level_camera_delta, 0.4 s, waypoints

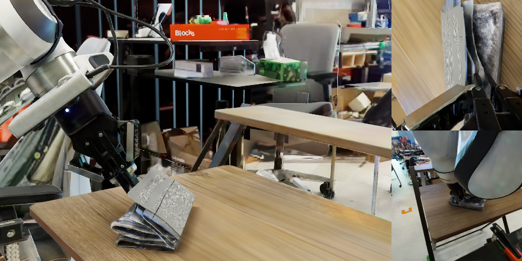R -99 236 720, 57 81 -12, -81 58 12, 9. Camera 296, 0 20 98, 100 0 0

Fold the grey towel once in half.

R503502517502499490491
